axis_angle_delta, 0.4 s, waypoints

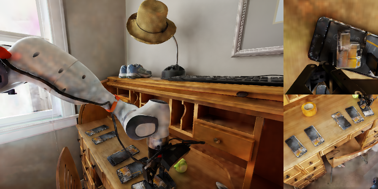R 597 -436 191, 1 0 -100, -98 19 -1, 58. Camera 232 -642 638, 78 60 -19, 61 -79 0

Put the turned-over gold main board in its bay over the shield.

position: -0.1 0.2 -0.1; rotation: 0.52 0.85 0.13 0.4; gripper: 5.8
